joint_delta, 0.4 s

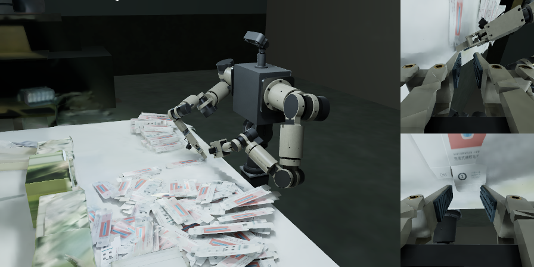R joints 163 -123 27 15 78 -107 -128, 274 -117 32, -56 3 -83, -6 -100 0, 40. L joints -99 -73 151 -125 -41 54 -74, 289 46 126, 1 -90 -43, 13 -43 90, 17. Camera 944 1677 861, -32 -88 -34, -94 34 0

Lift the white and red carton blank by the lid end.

R507500500501505495502514 L499492503511500499499501
